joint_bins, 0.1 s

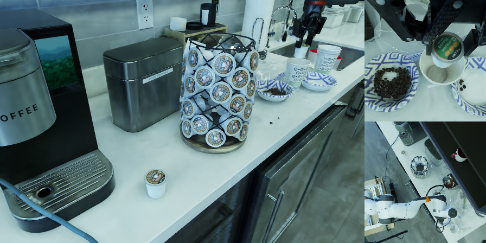R joints -20 35 1 -73 0 108 -19, 687 -242 180, 0 1 -100, -2 -100 -1, 50. Camera 89 593 426, 73 -41 -54, -47 -88 2

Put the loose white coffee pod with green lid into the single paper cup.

128 129 128 125 128 133 128 139
